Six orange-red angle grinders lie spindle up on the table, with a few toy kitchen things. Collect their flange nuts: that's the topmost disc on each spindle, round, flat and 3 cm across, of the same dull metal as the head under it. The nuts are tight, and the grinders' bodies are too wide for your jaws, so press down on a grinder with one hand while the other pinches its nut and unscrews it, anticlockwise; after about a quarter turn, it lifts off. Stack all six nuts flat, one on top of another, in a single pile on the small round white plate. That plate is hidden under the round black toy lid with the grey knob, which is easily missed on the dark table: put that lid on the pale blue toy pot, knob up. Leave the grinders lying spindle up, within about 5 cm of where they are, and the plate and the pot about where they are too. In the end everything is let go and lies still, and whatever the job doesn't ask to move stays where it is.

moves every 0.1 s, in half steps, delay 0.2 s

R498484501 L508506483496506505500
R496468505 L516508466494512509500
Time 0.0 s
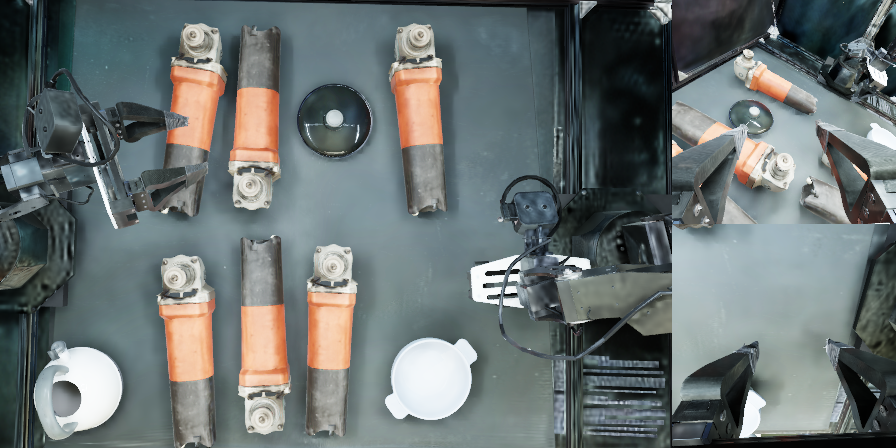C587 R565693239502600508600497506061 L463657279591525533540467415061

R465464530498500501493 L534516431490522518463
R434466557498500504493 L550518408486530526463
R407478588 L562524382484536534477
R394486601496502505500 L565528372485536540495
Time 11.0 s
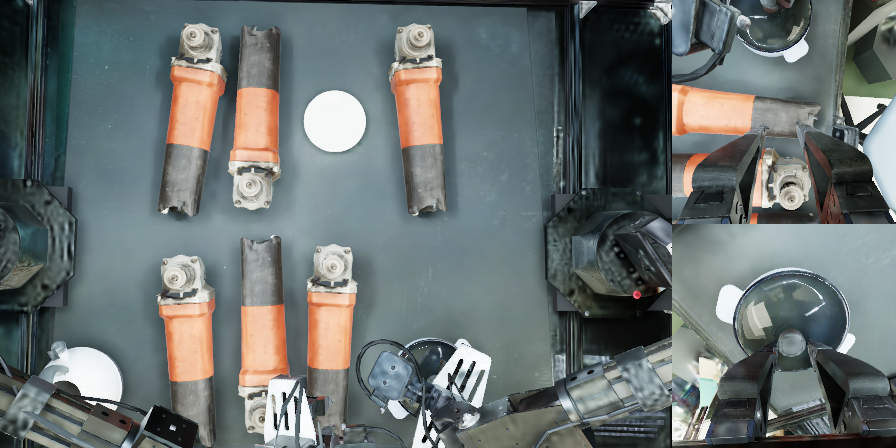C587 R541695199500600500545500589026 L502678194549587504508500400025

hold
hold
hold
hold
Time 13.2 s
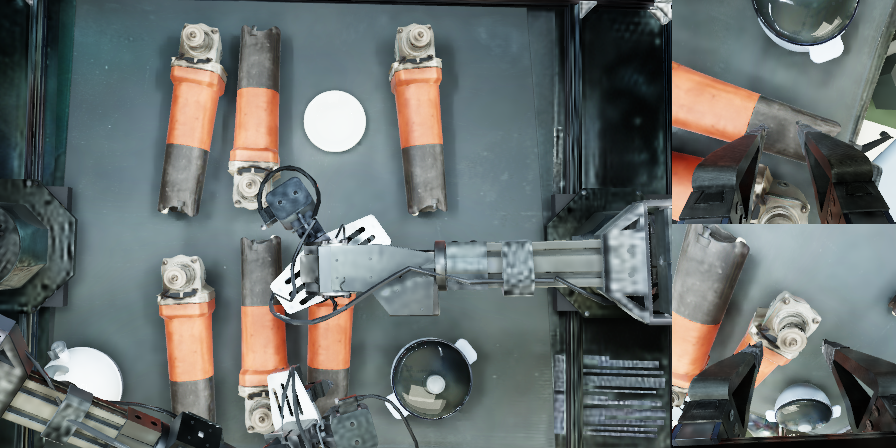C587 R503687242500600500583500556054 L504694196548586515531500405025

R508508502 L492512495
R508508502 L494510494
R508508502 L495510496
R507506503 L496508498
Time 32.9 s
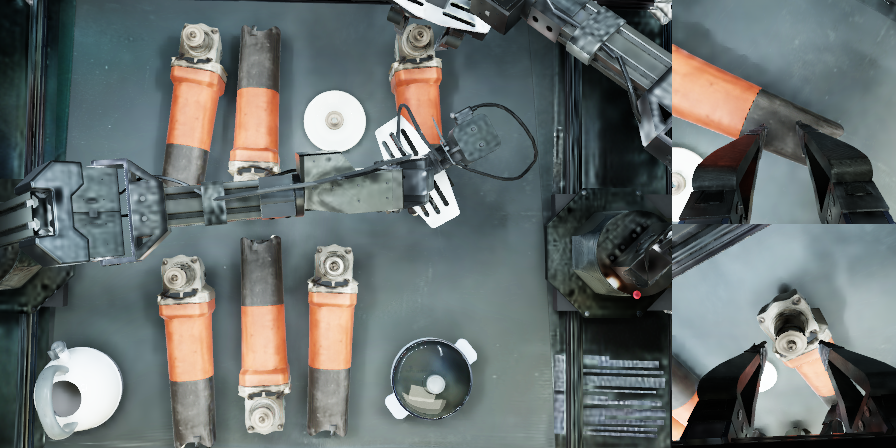C587 R534689325501600499592499461043 L540696279543586526551500414025

R498502501500500500463 L490526499
R500502500500500500471 L489526498
R500502500500500500471 L490524499
R500502500500500500471 L489526498
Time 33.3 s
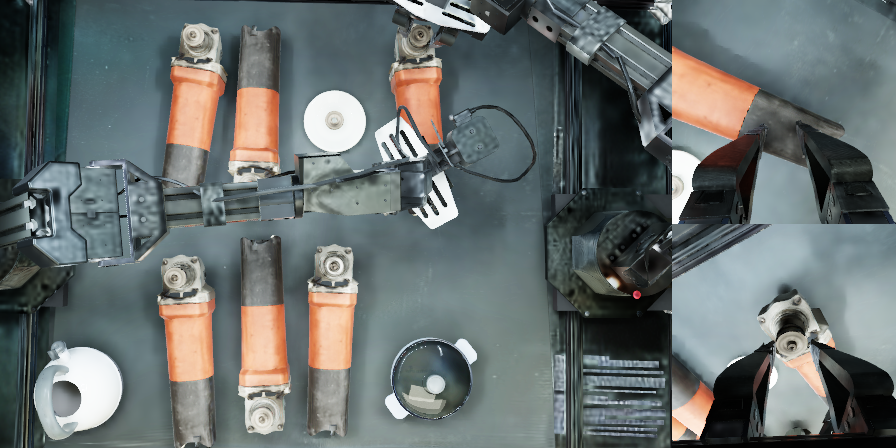C587 R534689325500600499592499461030 L540697279544586526550500414025

R500502500500478500490 L490524499
R500502500500454500490 L489526498
R500502500500420500490 L490524499
R500502500500394500490 L488526500
R500502500500384500490 L489526498
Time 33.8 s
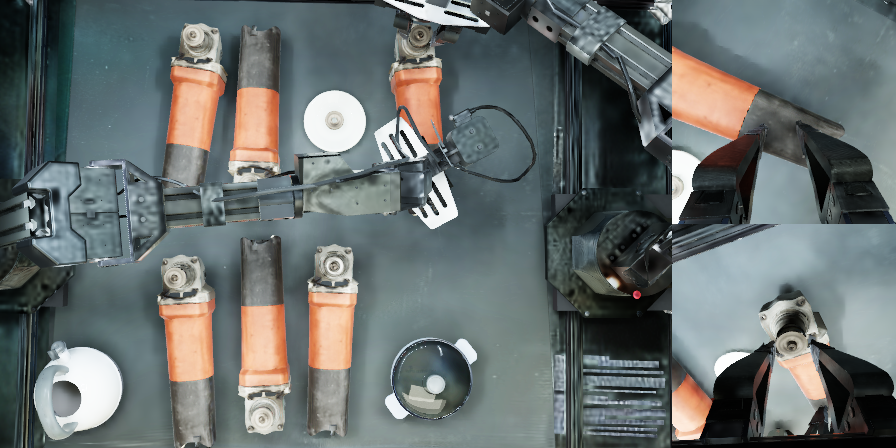C587 R534689325500600500596500474030 L540697279544586526550500414025

R498502501499382498490 L488528500
R497502499497382499490 L489526498
R496502500497380499490 L488526500
R493502500498380501490 L488526500
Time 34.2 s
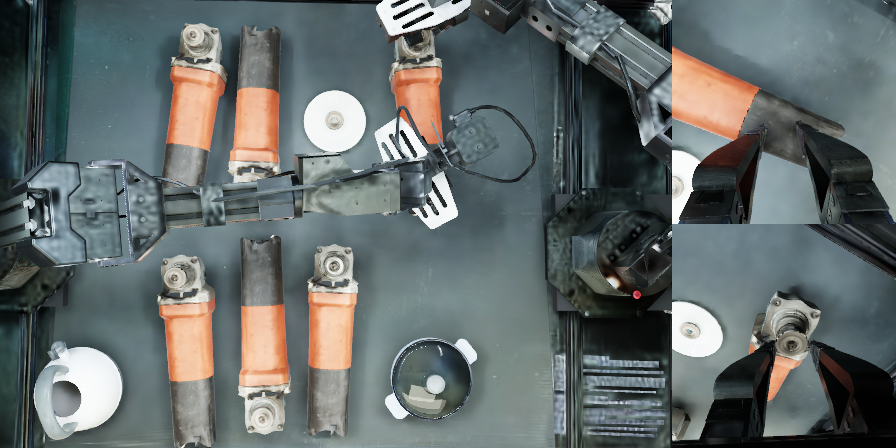C587 R535689325500600499585501553030 L541697279545586526550500414025

R493502500498380501490 L488524500
R493502500498380501490 L488526500
R493506497497380499490 L488524500
R493510497497402499490 L488522500
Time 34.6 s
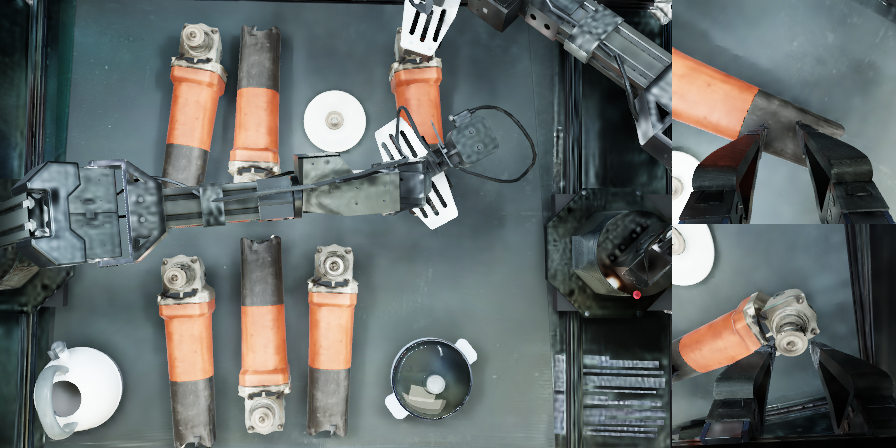C587 R535688325500600498522502597030 L541697279545585526550500414025

R497512495496426498490 L488524500
R497506495496460498490 L490522499
R497502495496484498490 L491522501
R495488496 L494506502
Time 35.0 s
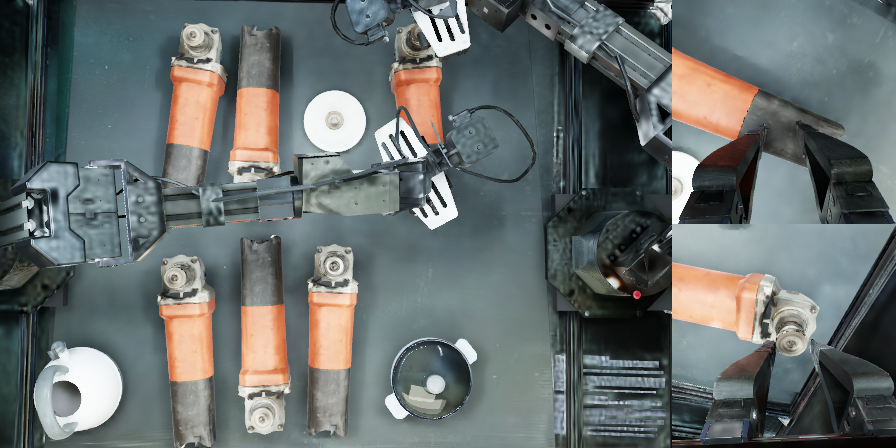C587 R535687326501600498468502595030 L541697279545585526550500414025

R495476496 L497492502
R495474496 L498482501
R494474494 L499472503
R491480497 L503470505
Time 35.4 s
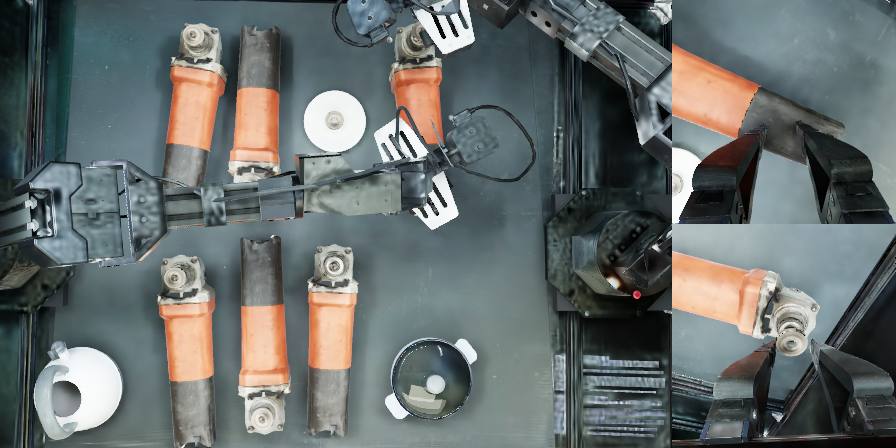C587 R536686326502600497462503592030 L540697279544586526551500414025

R492486498 L508474505
R492490498 L508476505501500494500
R492490498 L506478506
R492490498 L506478506
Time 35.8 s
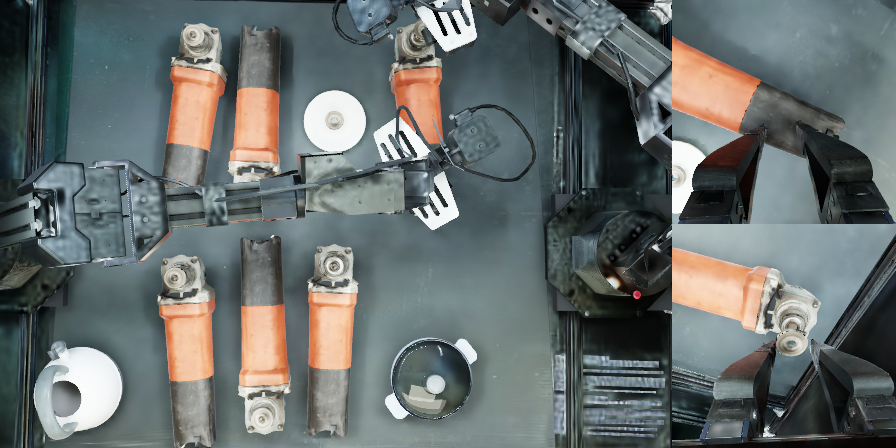C587 R536684326503600496462505592030 L539696278540588525552501414025

R492490498 L506478506
R491492497 L506480506
R493494497 L507480503
R495496496 L505484504
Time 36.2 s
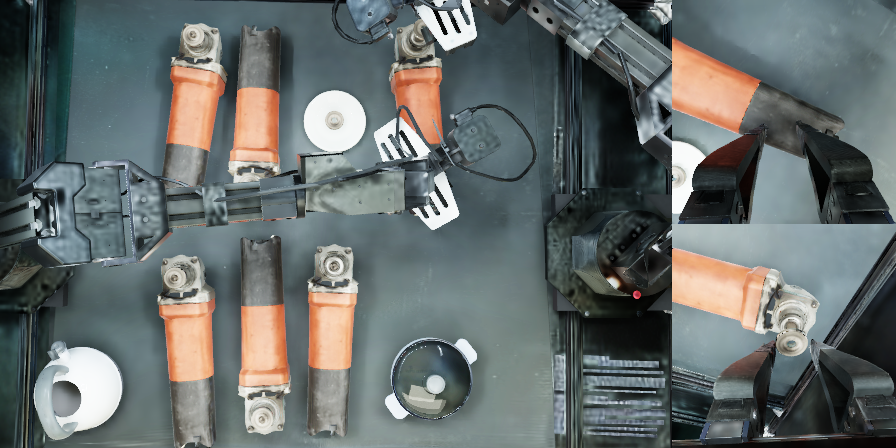C587 R536683326503600496462504592030 L539696278541588525552501414025

R496498498 L503486501
R496498498 L503490501
L502492499
L500492500
